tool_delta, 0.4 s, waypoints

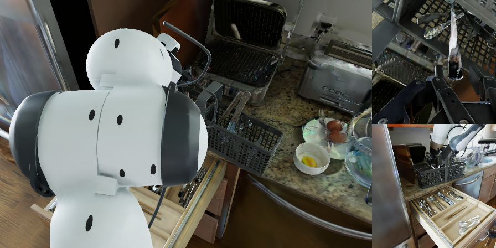R -11 676 764, 42 78 47, -91 38 17, 38. Camera 866, 0 75 66, 100 0 0

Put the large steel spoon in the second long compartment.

R501501519502499499499
